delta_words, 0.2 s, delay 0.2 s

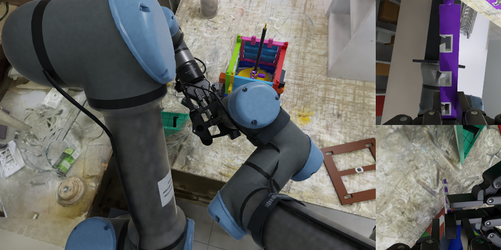R 6 642 303, -19 91 37, -39 -41 82, 21. L -12 678 325, 43 29 -85, 86 13 48, 16. Camera 885, -12 91 40, 99 13 0

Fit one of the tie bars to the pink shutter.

R right 1 tipaway 0 close 21 L right 0 tipaway 0 close 16
